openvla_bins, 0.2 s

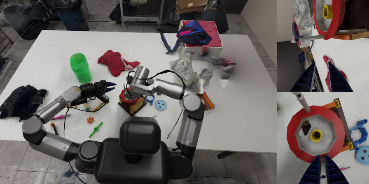R -26 41 1024, -12 32 94, 90 -36 24, 10. L -169 -41 1066, 76 -18 63, -34 71 62, 27. Camera 1051, 0 -55 -83

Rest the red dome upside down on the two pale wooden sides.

128 129 130 128 128 128 0 128 128 128 128 128 128 69
